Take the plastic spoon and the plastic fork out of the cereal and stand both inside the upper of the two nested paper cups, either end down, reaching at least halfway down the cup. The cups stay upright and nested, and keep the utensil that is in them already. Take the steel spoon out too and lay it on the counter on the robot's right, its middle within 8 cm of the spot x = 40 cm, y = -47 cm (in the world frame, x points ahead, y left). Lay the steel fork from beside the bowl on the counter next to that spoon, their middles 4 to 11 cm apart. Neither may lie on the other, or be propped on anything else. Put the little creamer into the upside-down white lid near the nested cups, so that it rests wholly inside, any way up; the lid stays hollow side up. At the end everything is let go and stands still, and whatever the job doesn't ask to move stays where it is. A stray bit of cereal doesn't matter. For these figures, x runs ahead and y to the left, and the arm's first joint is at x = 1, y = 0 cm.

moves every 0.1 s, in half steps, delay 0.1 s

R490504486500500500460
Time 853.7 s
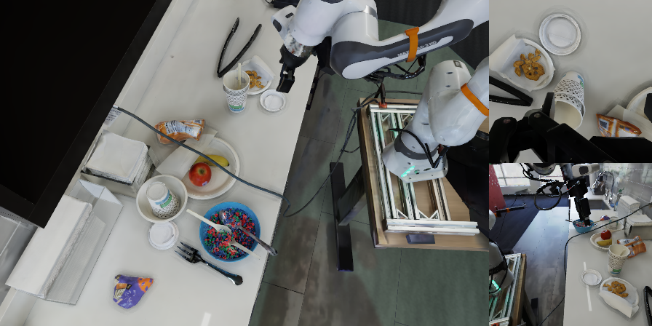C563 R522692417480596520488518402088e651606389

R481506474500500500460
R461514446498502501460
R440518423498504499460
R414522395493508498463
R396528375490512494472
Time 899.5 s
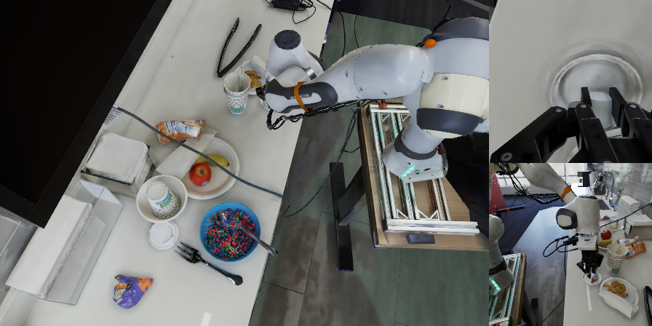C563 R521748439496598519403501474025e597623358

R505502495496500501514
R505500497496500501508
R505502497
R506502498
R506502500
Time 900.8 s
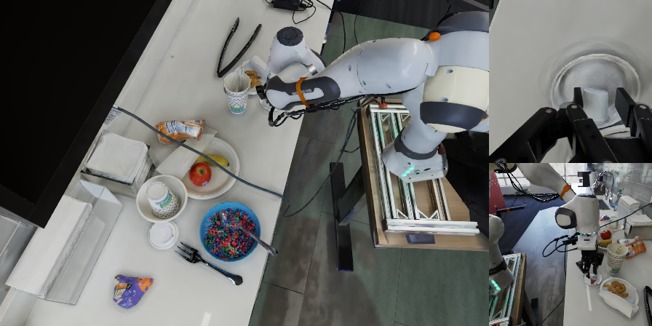C563 R521744440494598518404499473038e601621359

R505420441499460488500
R505424410496446486500
R502432375498426484500
R501438357499410482500
R500450353501400479500
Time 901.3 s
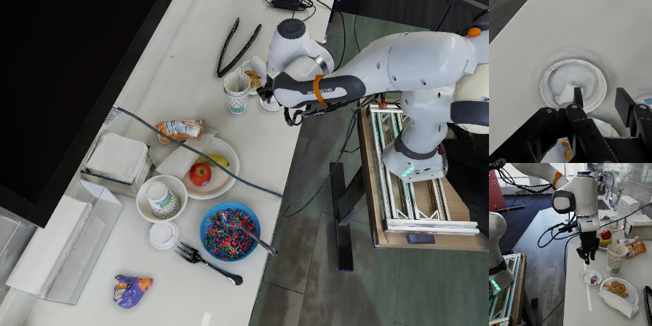C563 R520730422494599515425506434038e615616356

R501458357501396479500
R502468367501396481500
R499472374499396482500
R497476381499394482500
R495476381497394482500
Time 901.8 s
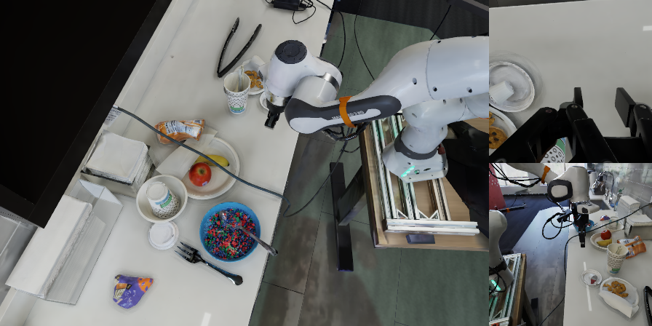C563 R519727399495599513478512403038e625614356

R491476382497394482500
R489474383496394485500
R487472383496394485500
R488472385496392486500
R488470385496392486500
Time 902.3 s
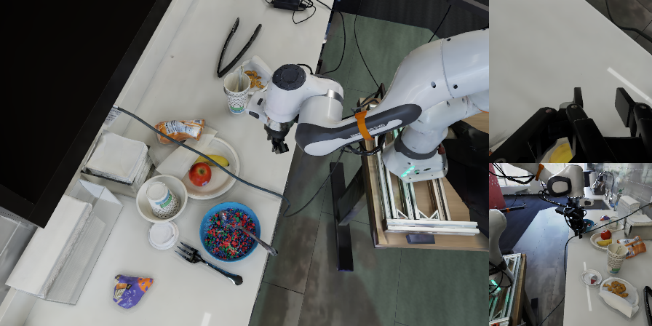C563 R518726377496599510546510412038e628611362

R489470383496392486500
R489470381496394486500
R488470379497394488500
R488468377497394488500
R487466375497392490500
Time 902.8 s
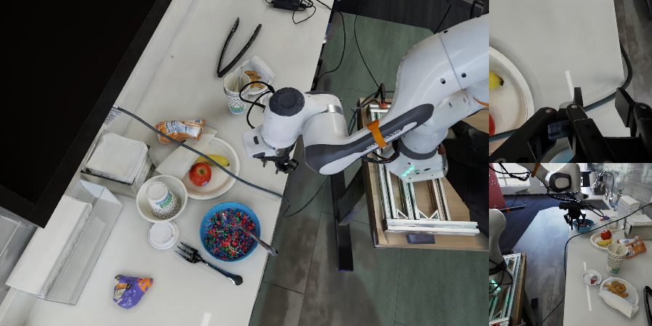C563 R516724356496600506593506462038e624608372

R488464371497392490500
R487460381495404491500
R486468409493426489500
R485472398491424488500
R488482385492414486500
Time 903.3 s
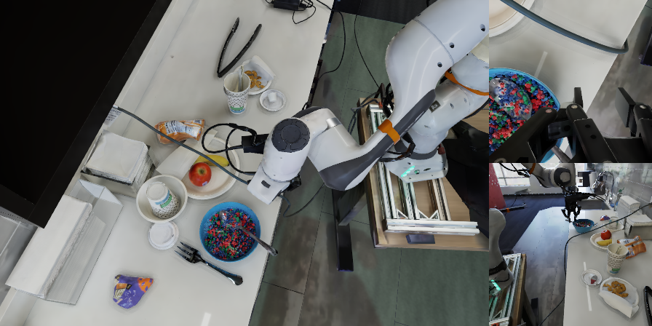C563 R515720335495600504597504522038e612609387

R488482362494408487500
R486478348497408488500
R482478364498426492500
R478480386500442494500
R477482428503464495500e418560495
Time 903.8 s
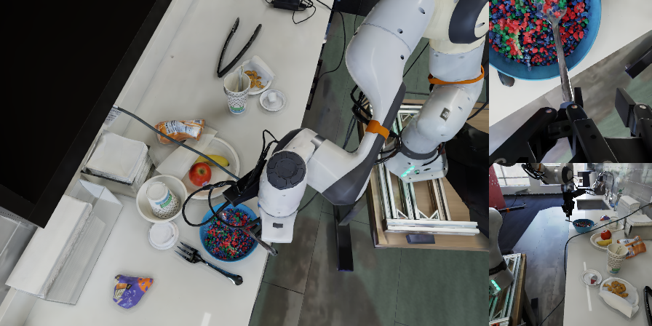C563 R515719308499600498569502572038e591619398

R477482459503478497500e439548498
R477482483504490499500
R481480497
R485476504507500502500
R489472505507500504500
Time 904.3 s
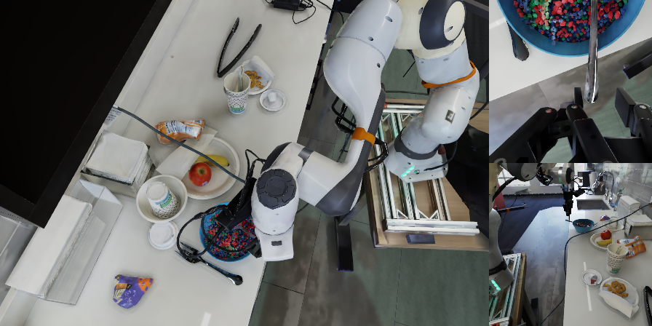C563 R513720303502600496564502577038e583625398

R491472505509502504500
R492474502507502504500
R495484503505502503500
R497492505
R498498507
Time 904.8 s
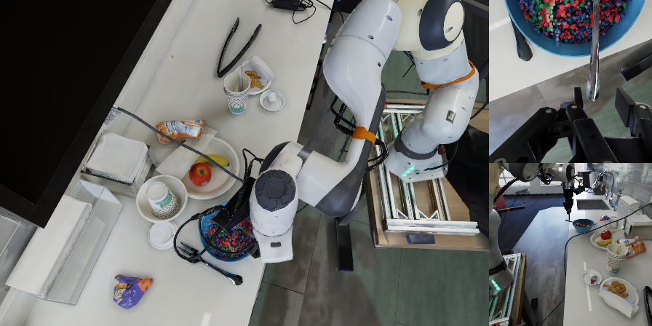C563 R512717303501600498563501577038e582625398

R500500506
R500500506
R500500506
R501502504
R501502504
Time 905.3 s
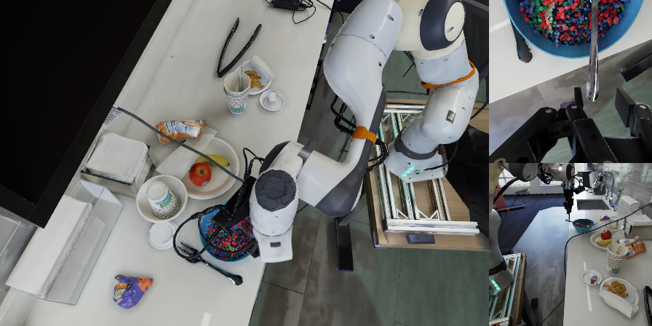C563 R512716303500600499564500577038e583625397

R501504504
R501504504
R503506503
R502504501
hold
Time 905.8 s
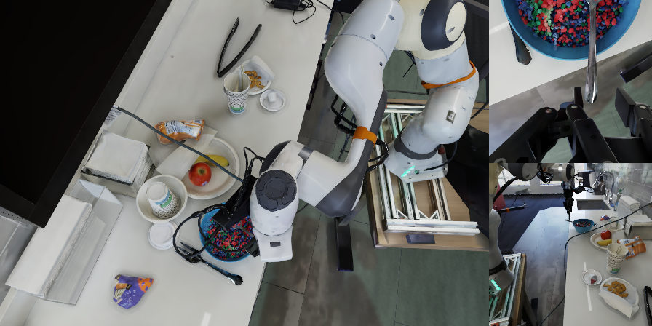C563 R512717304500600500564500577038e583625397

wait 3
R499518498
R499536498
R499564498
R499586496498502501500e457544518
R499584490e449550520
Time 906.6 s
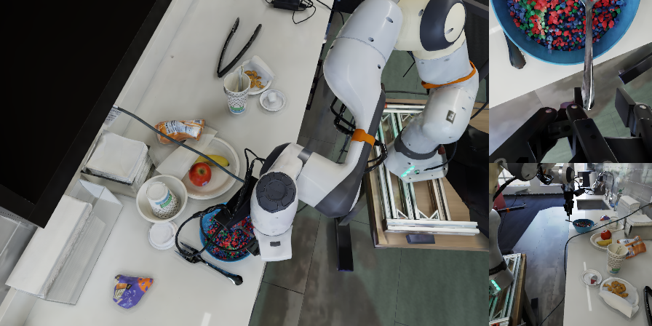C563 R512723307500600502565499576038e582626398

R501574479
R500562475493500498500
R497552474493500498500
R497538474494500500500e459548517
R498528476494498500500e461548519
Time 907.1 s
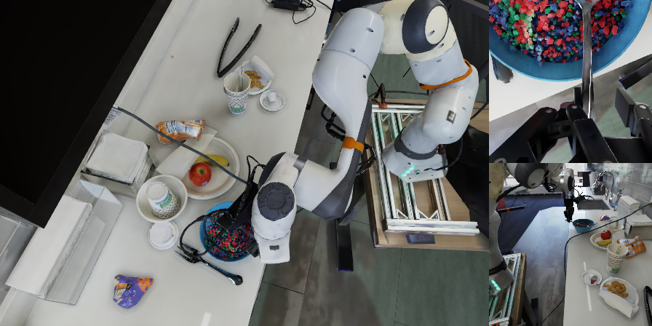C563 R512733308499600503566498576038e577631400

R500518475493498498500
R502512477493500496500
R503506481493500496462
R500500484495500497462
R500498484495500497464
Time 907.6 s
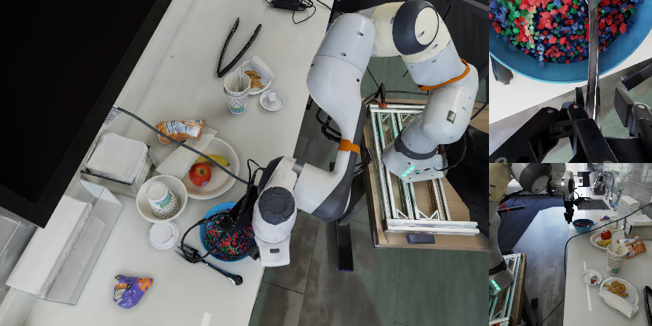C563 R512735306499600502565499576027e575634401

R499498488495500497474e476534519
R498500492497500497483e477534521
R499502496497500497485
R501490496497500497485
R503476495499500496485
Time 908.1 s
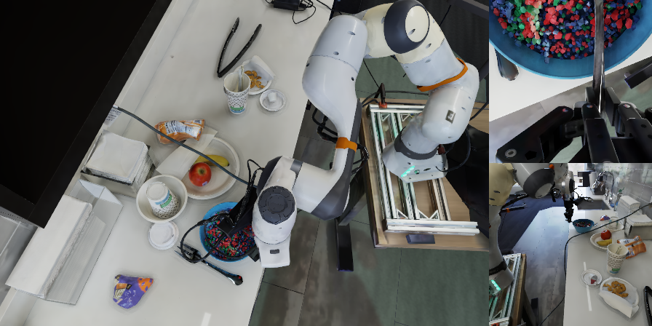C563 R512735304500600499565501576015e573637404

R503450495
R505430497e508492506
R508426498e510488508
R508430500
R509452502
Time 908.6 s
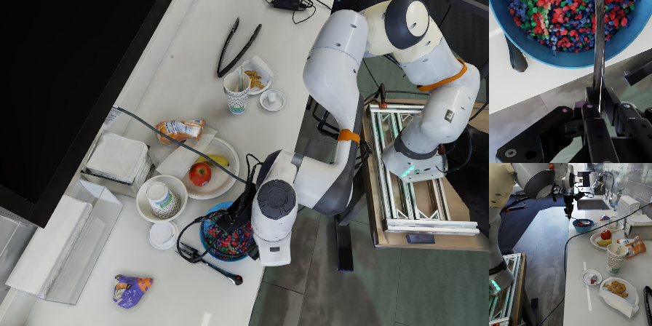C563 R511723304498600499565502576015e573637405

R511472503
R511488503
R513496503
R513498501
R513496501
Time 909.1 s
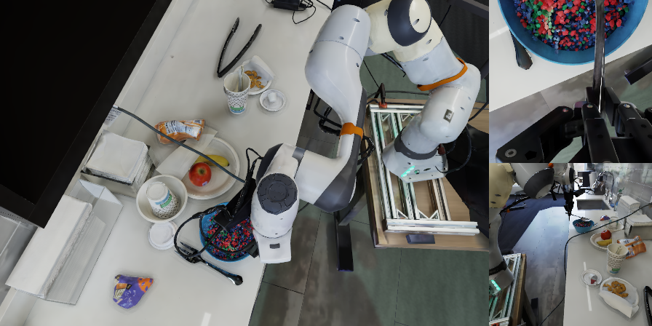C563 R511721304499600499566502575015e574636405

R513496501
R509496502
R504496501
hold
hold
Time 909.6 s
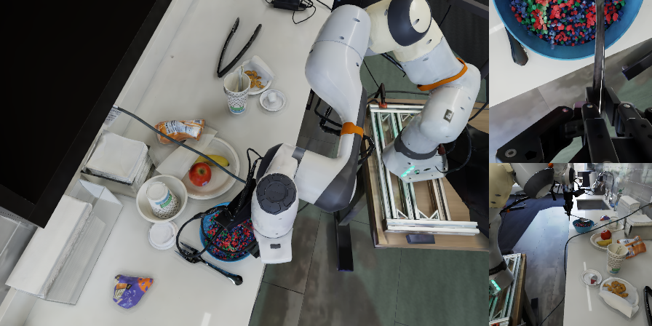C563 R513721304501600499566500575015e574636405

R499498502
R499498502
hold
hold
hold
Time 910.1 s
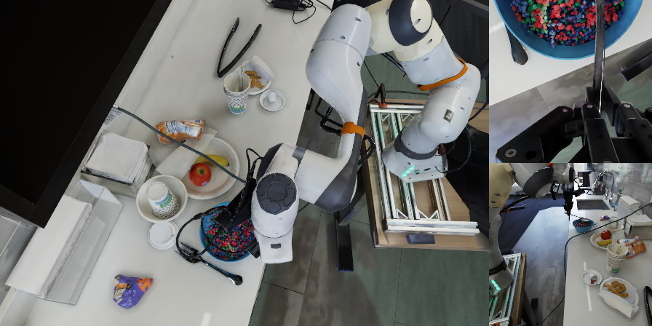C563 R513720304501600499565500576015e574635405

hold
R498504501
R500504500
R500504500
hold
hold
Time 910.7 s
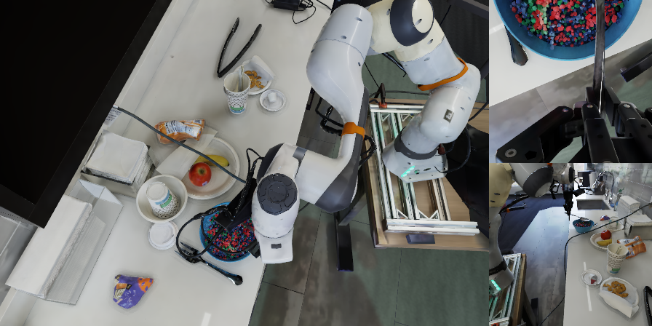C563 R513720304501600500565500576015e575634404

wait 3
Re517478485
Re533458470
R496498499e548440456
R492496500502500506490e560432445
R494494502502500508490e566430439
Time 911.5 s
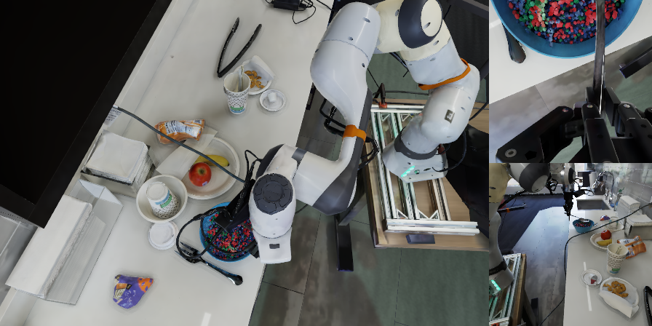C563 R513721303503600499565499576015e579630400

R499498504502500506490e570434436
R503502505e569442434
R504506507e562454438
R503508505
R504508501
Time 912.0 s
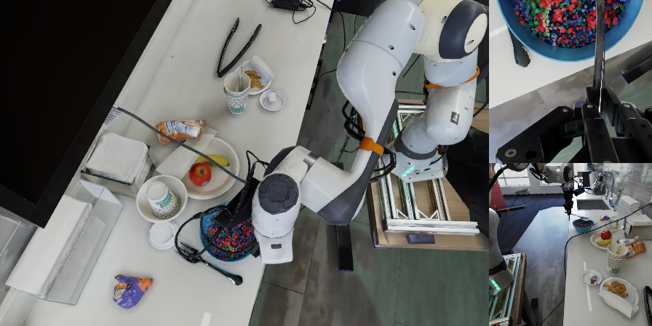C563 R512719304498600501566501575015e589620390

R507510494
R506512490497498495490
R504512491497498495490
R501508489
R501504489
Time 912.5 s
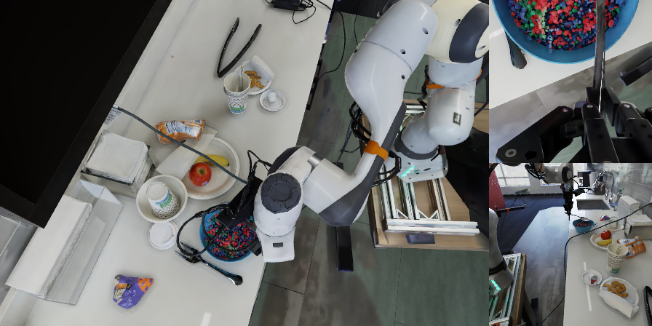C563 R513720305499600501565500576015e592618388

R499504490
R498502492
R496500493
R497498495
R495496497
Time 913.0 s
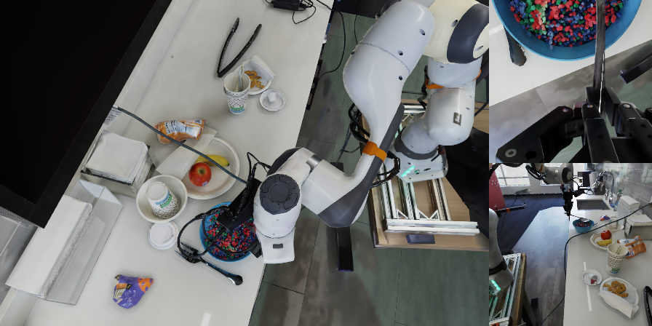C563 R513721304500600500565500576015e591618388

R498496499
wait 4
R501500504
R501500504
R501500504
R501500504
hold
hold
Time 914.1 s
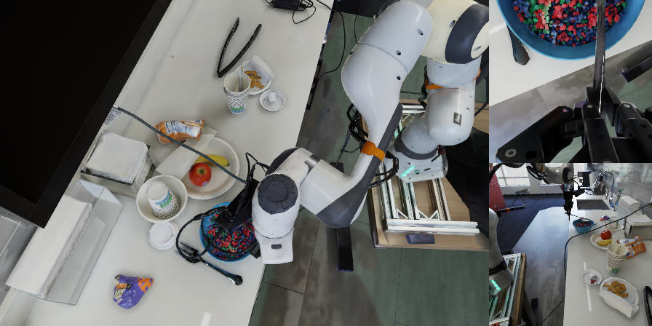C563 R513720304500600499565500576015e591619388

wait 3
R506488513500502500490
R511478524500506500490
R519462557502512499490
R529448585502516499490e582452528
R539444630506524500490e633432510
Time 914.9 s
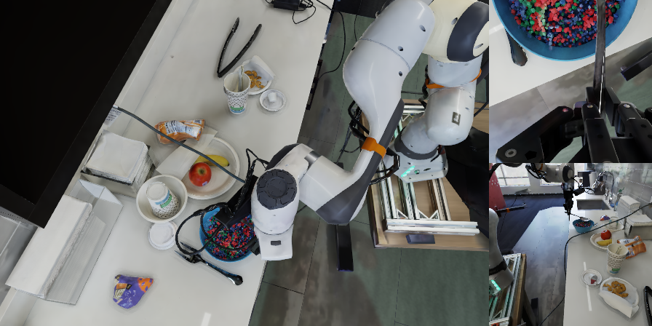C563 R514714309502600498568500573015e598615388

R545452660508530500490
R539478637511524501490
R533506648518528504490
R527522615520524505490
R523522641520530507490
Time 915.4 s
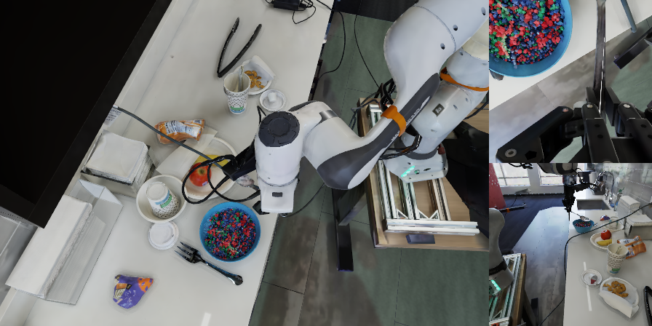C563 R519708326506600495577499564015e616608385

R514522670522540506490
R513522695518548506490
R510524700516552504490
R515528695511554503490
R515532688511556503490
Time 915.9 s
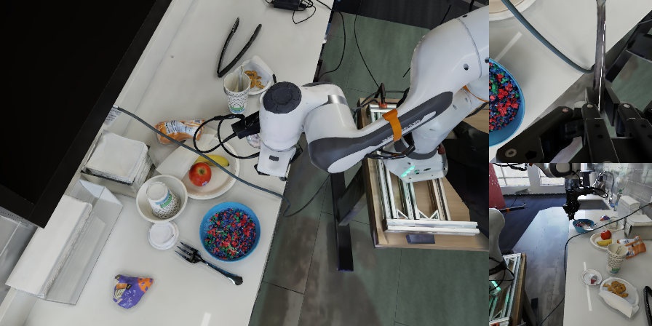C563 R520711357506600505590493543015e629608371

R515536688512558505490
R513536689512562507490
R511536690513564509490e491500505
R510534694515564508490e483498515
R510534694517564508490
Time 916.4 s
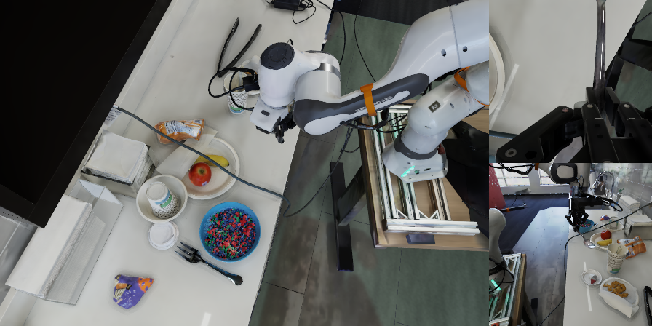C563 R523716391509599509599490511015e628608372

R510534692515562508490
R511536688513560509490
R510536686511558510490
R510536684511556510490
R509536682511552510490
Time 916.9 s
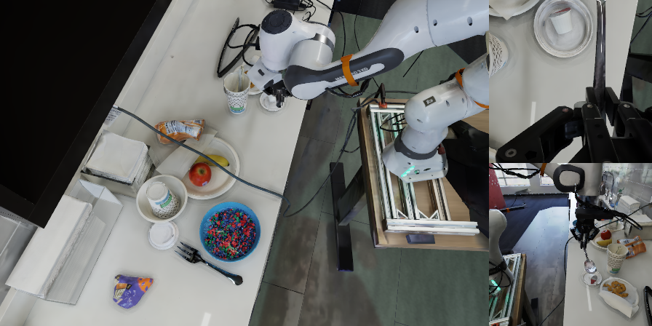C563 R526720426511598515597493477015e623607380

R507536680509550510490
R502534678507546511490
R500536678505542511490
R498540677501534510490
R496544677499526511490
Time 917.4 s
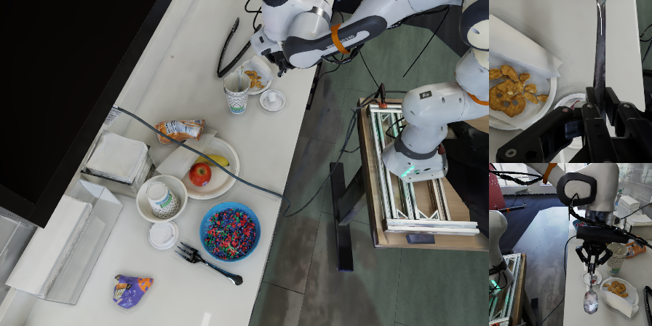C563 R531724463514597521588497453015e618608402

R494554671496518509490
R493562667494514510490
R489578637494510510490
R487588613496510509490e481558621
R483598569496508509490e477554593
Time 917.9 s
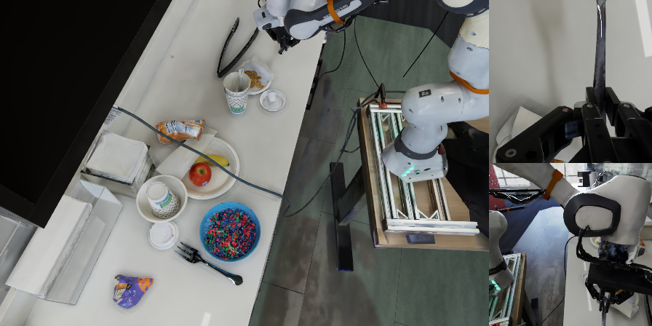C563 R533733490514597519586497450015e617614424

R480600534498506507490
R478582510500506506490
R480564501502506506490
R482540503504506507490
R488526507504506507490
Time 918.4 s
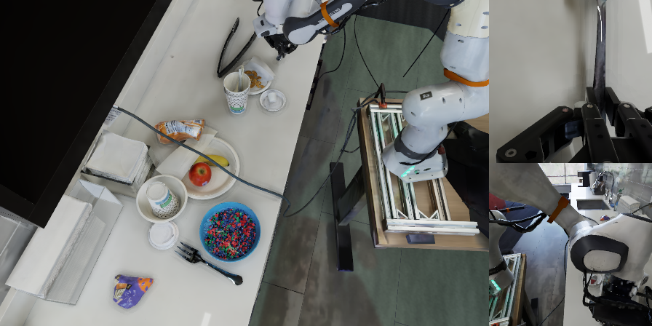C563 R532748493514598516586496450015e614621436

R490514509504506507490
R492508508504506507490
R491504506504506507517
R491502506503506505517
R491502505503506505517
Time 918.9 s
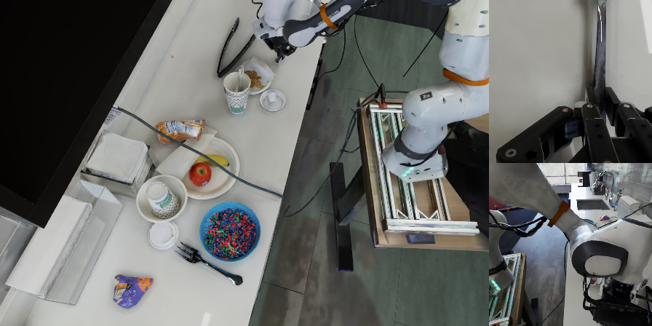C563 R532750494513598516586497450022e613623437

R493502504503506505510
R495502503503504505500
hold
hold
R503502497
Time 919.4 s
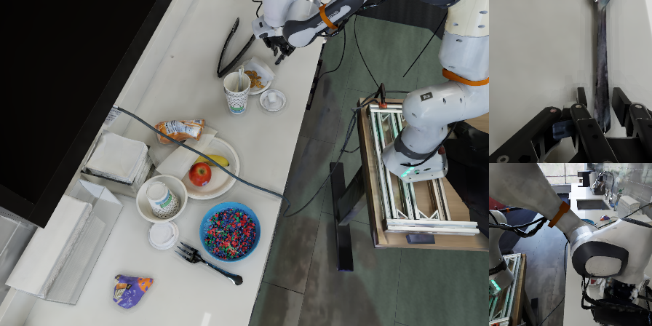C563 R530750495511598518585500447032e613623437

R505502495
R505502495
R503500497
R504498499
R502496501
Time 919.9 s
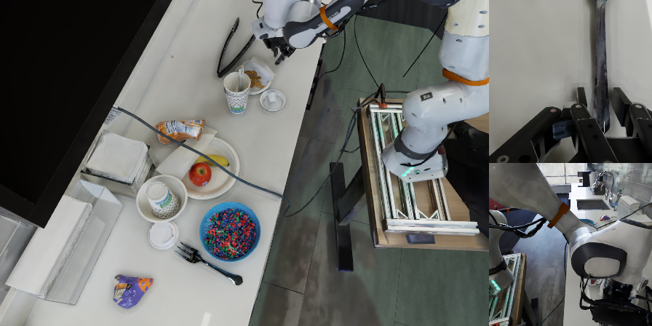C563 R531750494511598518585500447032e613623437

R502496501
R502496501
R502496501
R502496501
R502496501
R502496501
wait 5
R499484496
R497468495
R495442489498502501500
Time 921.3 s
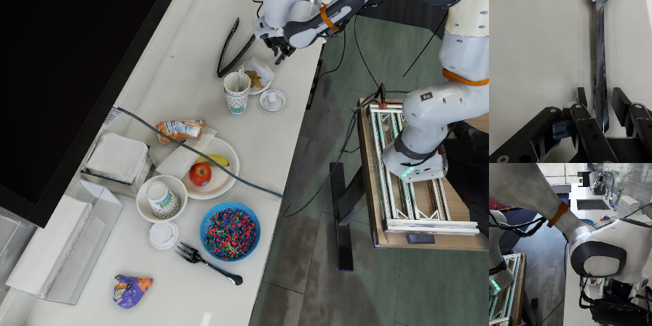C563 R531749495511598519585500448032e613621435

R494424479499506502500
R496414447497508503500
R500412421497510503500
R501420380497514503500
R503426350499518504500
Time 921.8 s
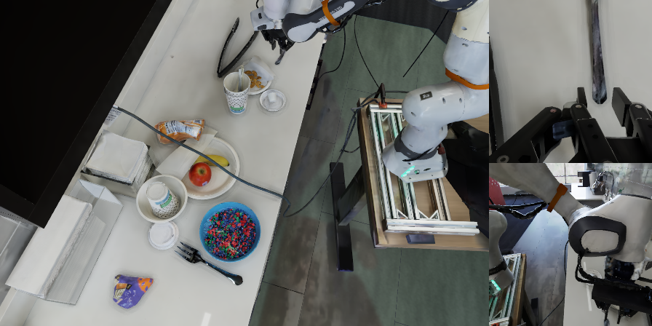C563 R526735487507598519582505443032e615615424

R506442329500524506500
R508454320503530510500
R506466320504532514500
R502474321506534515500
R500480322507536517500
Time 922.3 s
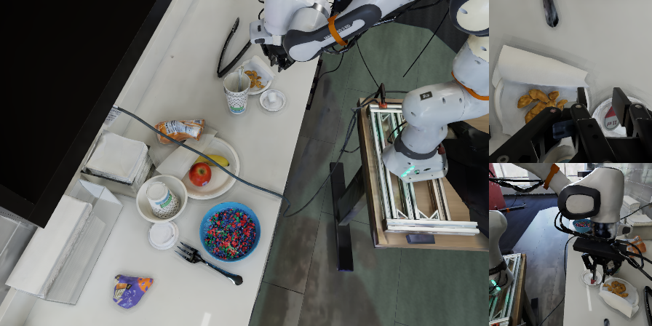C563 R524727454503599516571510430032e618608399

R496484323505538519500
R493486326503538520500
R491486328503538520500
R487488326502540522500
R484488322500540523500
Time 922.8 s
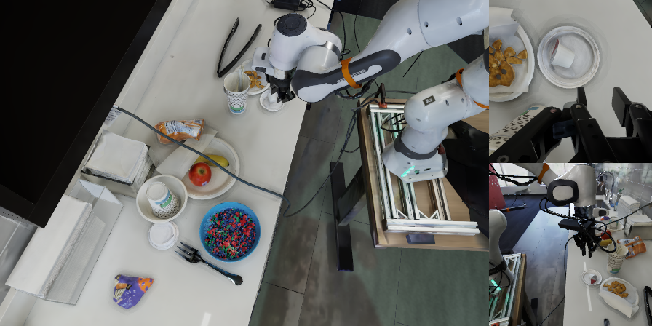C563 R522725421495598518550518415032e625608374

R483490318498540523500
R482490316496540524500
R480490317496542524513
R480490315494542524513
R477490314492540525511e543526445
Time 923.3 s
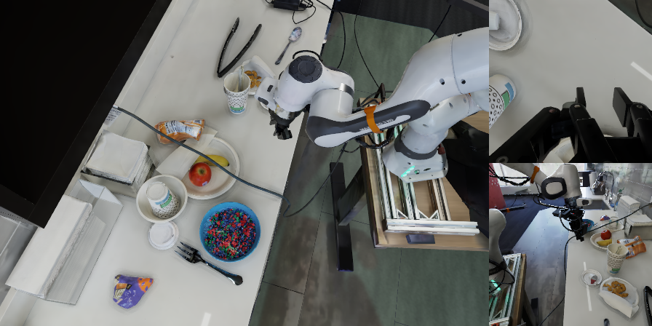C563 R519724388486597520523523405043e635612358

R474488310490540523500e536526449
R471484305488538524500
R470482301485538523500
R469482299485536521500
R470482301484534519500
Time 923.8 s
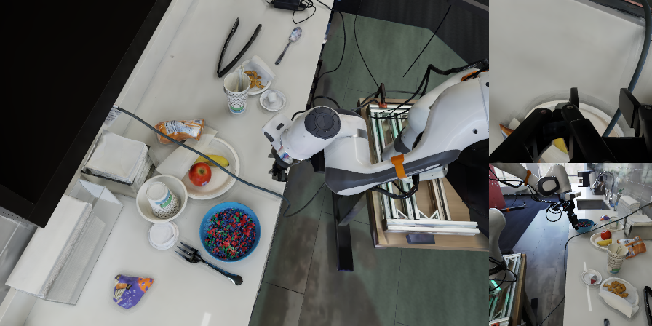C563 R515722352473594521493520402045e643619346

R470488303486534516500
R469492305485534514500
R466500304485532512500
R464506303486532510500
R459518302486528510500
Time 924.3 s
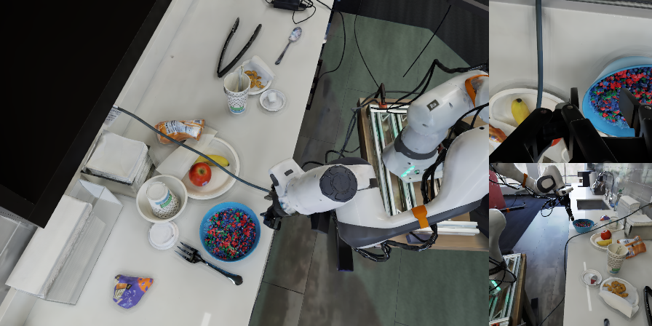C563 R510721322465591520473511404045e643629335

R456528303488528507500
R454542313489524505500
R453552324489520505500
R456552352490516503500
R463550375492512500500
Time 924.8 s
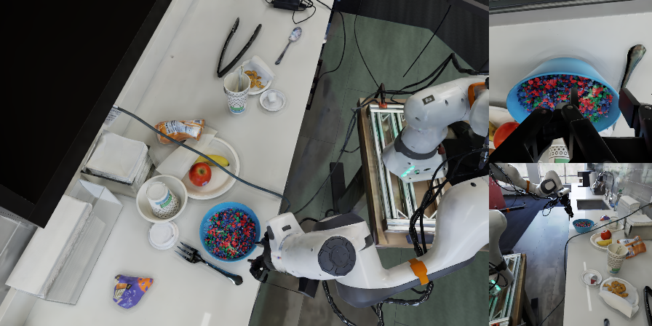C563 R501729294459589522458503409045e638643323

R475534405493508496500
R488518423492504494500
R498502438490500492500
R508494446489500490500
R514490451489498489500
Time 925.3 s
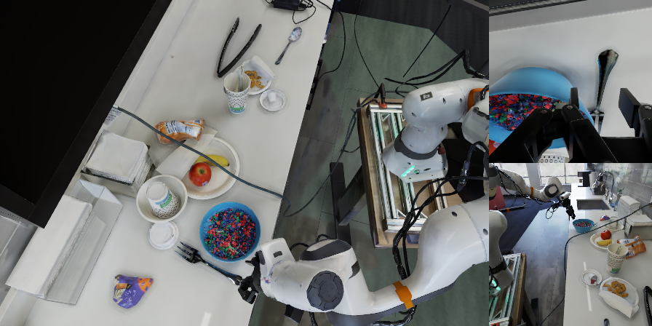C563 R496735288457587524454502411045e632653318

R516490452489498489500
R516490452489498489500
R519492454489498489500
R516492460491498490500
R511494472494498491500
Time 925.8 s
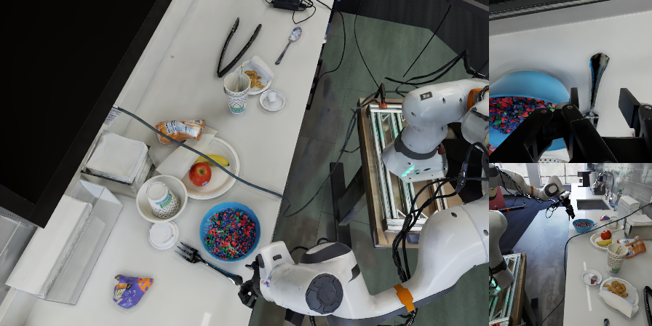C563 R497734284459589522454501411045e631653318

R508496485495498495500
R505498495
R504500501
R505500503
R503502505
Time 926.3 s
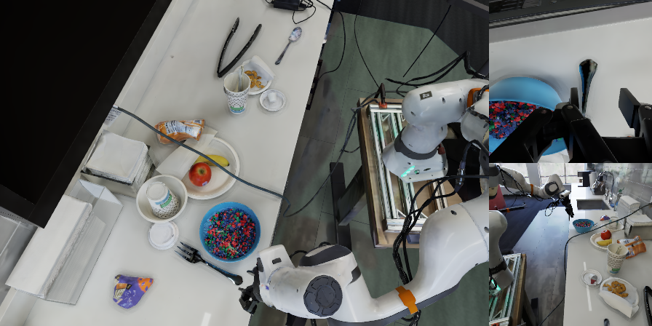C563 R498733281461590519455499411045e630651318

R503502505
R502502508
R502502506
R501500504
hold
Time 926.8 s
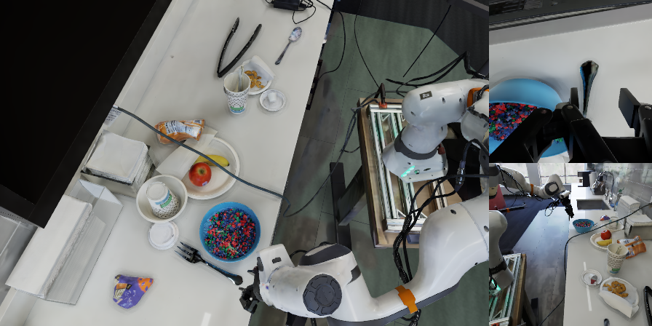C563 R498734282462590519454500411045e630651318

hold
hold
hold
R498496501
R497496503
R497496503
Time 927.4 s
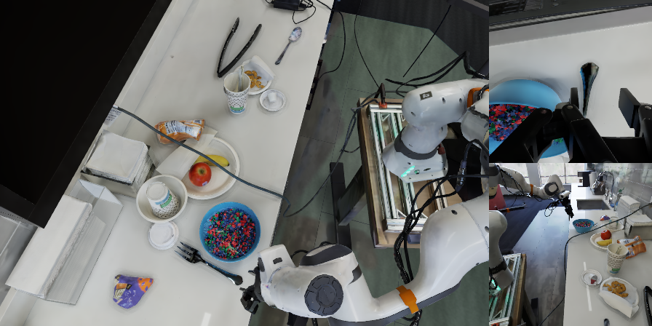C563 R498734282461590519455500411045e631651318

R497496503
R499496502
hold
hold
hold
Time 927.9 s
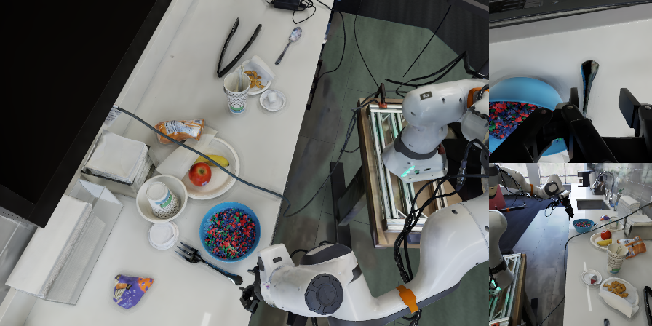C563 R498734282461590519455500411045e630651318

hold
R493518504499500496500
R486536508
R476562511495500491500
R466584511493500488500
R463582508493502489500
R461570502494502491500
R465556495495500497500
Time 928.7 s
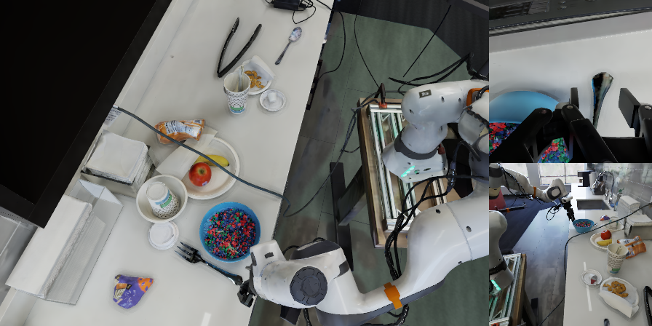C563 R496744287466592518455501411045e626653318

R470550487
R474544486
R476542488
R476534488
R478526489
